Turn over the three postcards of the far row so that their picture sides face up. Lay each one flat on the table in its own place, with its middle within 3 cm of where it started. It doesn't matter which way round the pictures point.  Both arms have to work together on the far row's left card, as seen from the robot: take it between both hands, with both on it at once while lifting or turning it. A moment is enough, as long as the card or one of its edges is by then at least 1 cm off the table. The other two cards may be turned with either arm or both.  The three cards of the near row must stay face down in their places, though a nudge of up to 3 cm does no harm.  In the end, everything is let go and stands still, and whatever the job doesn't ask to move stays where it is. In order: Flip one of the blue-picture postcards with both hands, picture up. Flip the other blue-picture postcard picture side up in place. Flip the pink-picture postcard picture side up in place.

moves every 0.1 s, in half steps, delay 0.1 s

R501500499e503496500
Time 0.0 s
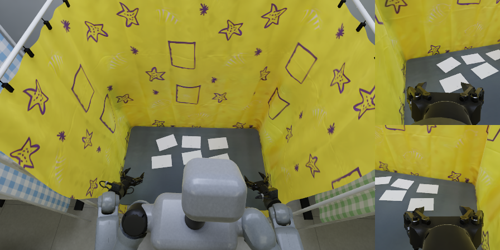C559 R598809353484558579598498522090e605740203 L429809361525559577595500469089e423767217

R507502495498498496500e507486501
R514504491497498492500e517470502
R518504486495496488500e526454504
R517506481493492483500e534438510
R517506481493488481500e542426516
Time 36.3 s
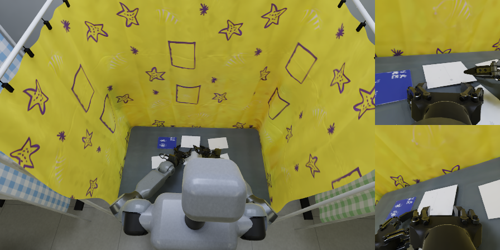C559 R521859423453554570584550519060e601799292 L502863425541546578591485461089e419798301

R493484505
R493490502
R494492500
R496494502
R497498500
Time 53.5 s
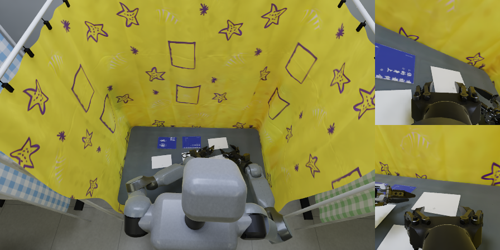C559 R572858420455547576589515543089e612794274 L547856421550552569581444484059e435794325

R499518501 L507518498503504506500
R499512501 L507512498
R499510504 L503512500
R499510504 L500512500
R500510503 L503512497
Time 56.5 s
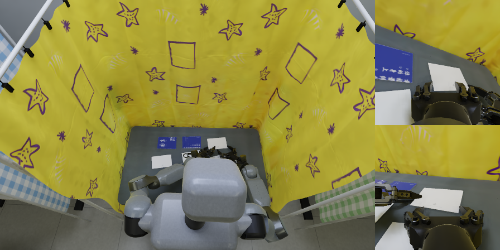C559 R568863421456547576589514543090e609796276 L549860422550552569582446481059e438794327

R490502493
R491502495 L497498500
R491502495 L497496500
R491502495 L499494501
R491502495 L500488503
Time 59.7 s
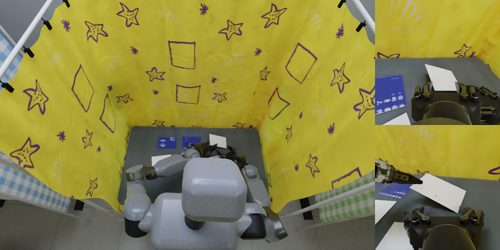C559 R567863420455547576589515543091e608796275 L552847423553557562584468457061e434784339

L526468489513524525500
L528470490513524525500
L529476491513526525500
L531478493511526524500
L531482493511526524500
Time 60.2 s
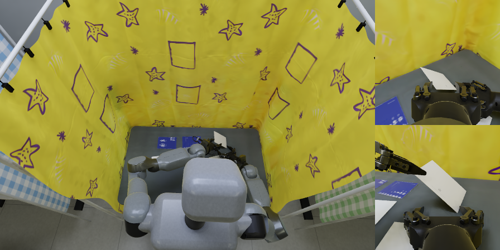C559 R567863420455547576589515543091e608796275 L559838422554562557576492436061e438775349

L529488494513524525500
L528492499511522524500
L530494500510520522500e541442545
L531496504504510514500e544448537
L532496507500502508500
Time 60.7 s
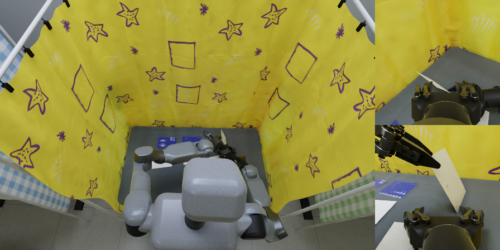C559 R567863420455547576589515543091e608796275 L570832420554566552561512422061e446764358

L523500510
L518504510
R503498500503506497500 L502508513e518476513
R508494500505510494500 L491508510e507468517
R517486502511518488500 L482510514
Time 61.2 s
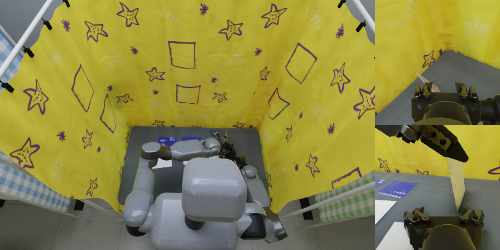C559 R567864420457547577590513542091e607797274 L578830419554567551560512421061e454759362

R529476507515526484500 L485510511
R526466510518530484500 L486510509
R522458514519528485500 L486510509e500480508
R513466512512516492500 L488508508e502476510
R515470513511514494500 L490508505
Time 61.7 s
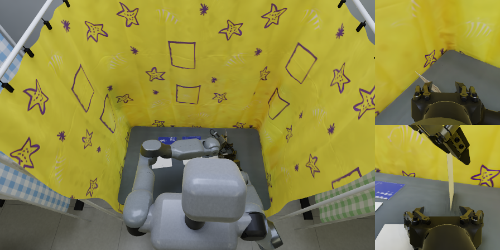C559 R571862419481544588597497523090e601800266 L577830420553567551560512421061e455756363

R525468517514518491500 L494508503
R516468515512516492500 L494506503
R512472514511512494500 L494506500
R516470515511512494500 L496506499e503482508
R518472513508514494500 L496504499e503480508
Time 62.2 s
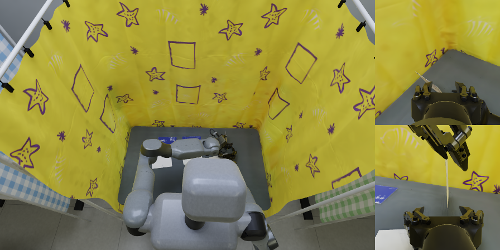C559 R574859420495539592599488511090e595802264 L577831421553567552561513422061e455754364

R516472515510514495500 L496506499
R514470515510510495500 L499504499
R513478512508506497500 L500504497
R515480511506504500500 L500504497
R515484511 L499504499
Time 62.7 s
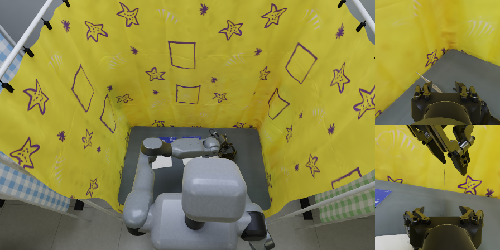C559 R574857420501536593599485505090e592803263 L576831421552567552561513422061e455752365

R515482511 L499504499
R515480511 L499504499
R515480511 L499504499
R510484509 L499504499
R506490508 L499504499
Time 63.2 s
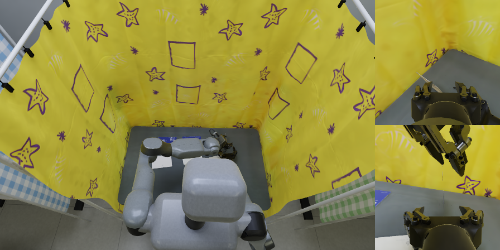C559 R575856421502535594599485504090e592803263 L576831421552567552561513422061e455752365

R506492505 L500504497
R503496503 L500504497
L497504497
L497504497
L500504497
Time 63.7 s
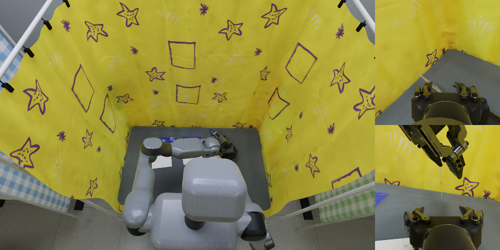C559 R576855422502534594599485503090e592803264 L577831421552567552561513422061e455752365

R500500503500502497460 L500504497
R502502507500504497460 L497504497
R498506509500504497460 L497504497
R500508508498504496460 L500504497
R500506506500504497460 L498504496
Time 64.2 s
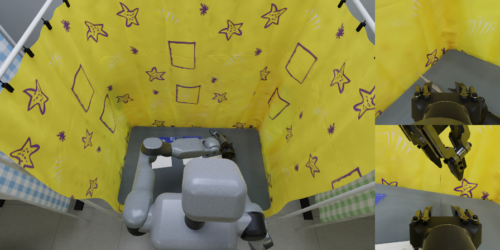C559 R576854423505534594598483501043e591803265 L577831421552567552561513422061e455752365

R502504504500504497464 L497504497
R499506501499502499480e506498505 L500504497e503488506
R499504501500500500495e509498505 L500504497e503488506
L487492496
L476480494
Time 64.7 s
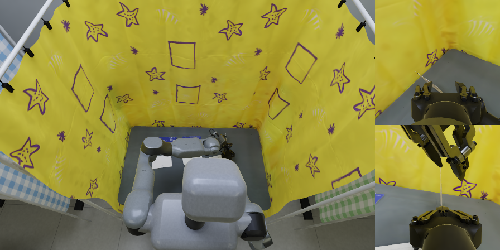C559 R577855424508533594598482499001e591804267 L576831421552568552561513422061e454750365

L456470492
L449460491
L448464488
R497498497496500507500 L450468484
R496492496494498513500 L445472483
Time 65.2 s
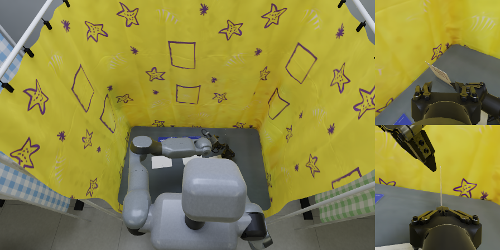C559 R576855424507534594598483499001e591804267 L562827418551569551561513422061e441747365

R496488496494498513500e515494495 L445476486
R497482497495500517500 L447478484
R493478496493498523500 L443478483e440468489
R494478497494498522500 L444480484e446468489
R494476497491500525500 L451482485
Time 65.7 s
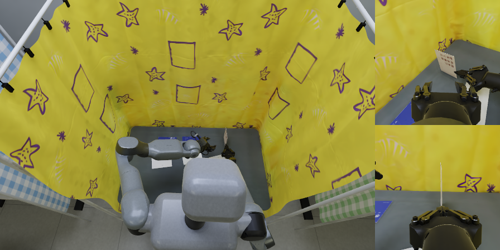C559 R574852423499541591600500501001e593803266 L546825414551569551561513422061e426743362

R488482495489500530500 L452484484
R487478496489500533500 L474486490
R486486495487500532500 L499486499
R486486498489502533500 L509486502
R484488499489502533500 L507486507e506478508
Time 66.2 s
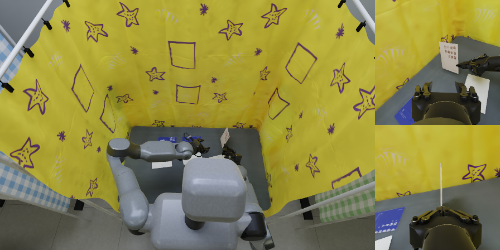C559 R570850421485550586596528500001e593803266 L537825411551569551561513422061e418740359

R483488501487502532500e512498514 L506486505e508476510
R483488501487502532500e519496517 L506486505
R487490502486502530500 L504494501
R489494501486504530500 L504496501
R489496503487506532500e514496515 L503496503
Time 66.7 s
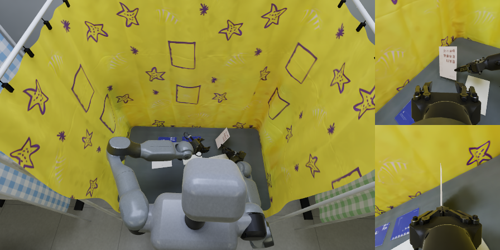C559 R564849420470554579583555494001e593803269 L538823411552568552560513421061e418738360

R486500501486508533500e523492516
R491504498484506529500
R487504499486506530500 Le506484505
R489504503487508532500e508498512 Le506484505
R490506502487508532500e520494513
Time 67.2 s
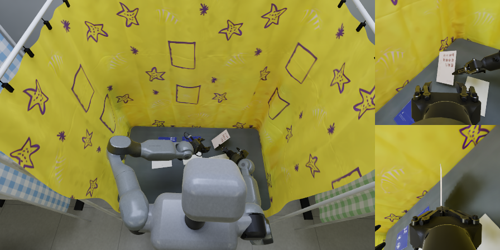C559 R560849420458552574562576481001e593803272 L538823411552568552561513422061e419737360

R496514499486508528500
R494516500486508530500
R492518503486510533500e515496513
R496520504486510530500e528490514
R501518499492504515500
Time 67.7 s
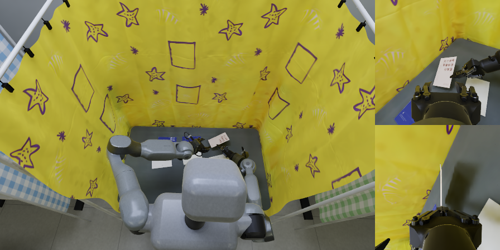C559 R556851420449547572535588467001e595803275 L538823411552568552561513421061e419736360

R504514501494504513500
R499510501492504517500e527488509
R500512503492506517500e536484511
R504512498496502510500
R503512500496504510500 Le504490504
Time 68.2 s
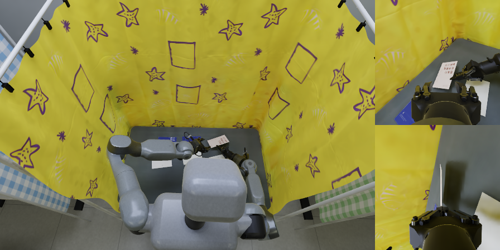C559 R556854421445543571520590461001e601800277 L538823411552568552561513422061e419736361

R501512501494504513500e526488510 Le504490504
R499508501496502510500e537482512
R504508498
R503504500
hold
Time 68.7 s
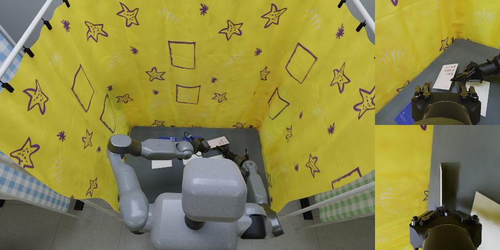C559 R556856421443541571513590458001e605798279 L538823411552568552561513422061e420735361

hold
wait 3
R501500499493500499540
R500502497487500496540
R500492500486500495540
R500490500486500495540e535478518
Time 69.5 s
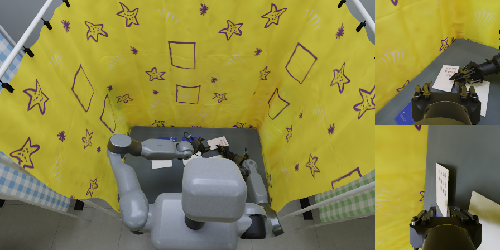C559 R557858420444547568514586452034e606798280 L538823411552568552561513422061e420734361

R500490500487500496529e539474519
R503498494487498494517
R501498496494500497505
R497494497
R498496493e521486498
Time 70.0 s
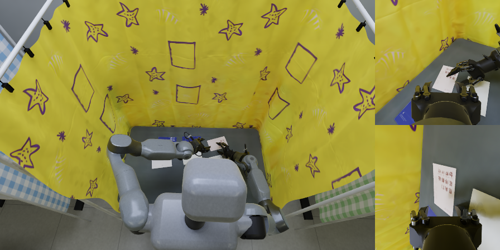C559 R557857419446555563516581443069e612794283 L538823411552568552561513422061e420734361

R501496490e527482497
R502488486
R501476487
R502466477
R506458470
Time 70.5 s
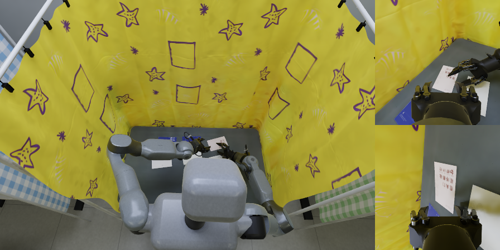C559 R557854417446555563516581444069e616791281 L538823411552568552561513422061e420734361

R507456463
R508458459e536470466
R506468460e534470469
R507474463
R503486476
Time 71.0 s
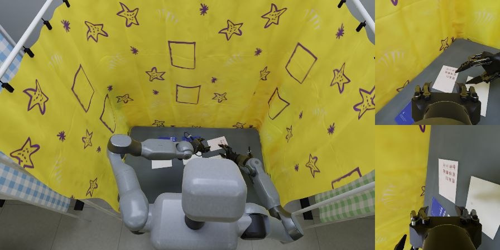C559 R559844409446555564516581444069e622786274 L538823411552568552561513422061e420734361

R501496490
hold
hold
hold
hold
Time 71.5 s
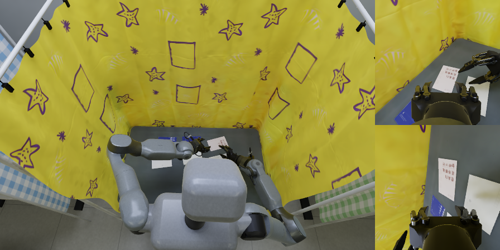C559 R559843407446555563516581444069e623785272 L538823411552568552561513422061e420734361

hold
hold
hold
hold
hold
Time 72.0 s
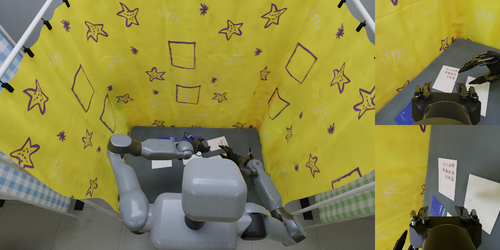C559 R559843407446555563516581444069e623785272 L538823411552568552561513422061e420734361

hold
hold
hold
hold
